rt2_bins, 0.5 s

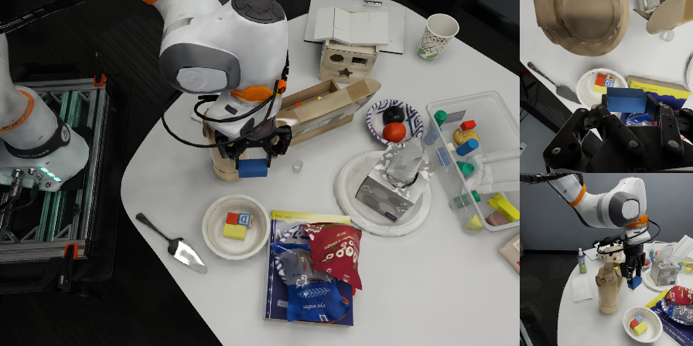R 474 -121 213, -5 -14 -99, 100 4 -5, 58. Camera 468 -476 909, 3 43 -90, 100 -6 0

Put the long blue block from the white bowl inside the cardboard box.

0 147 172 145 126 131 170 147
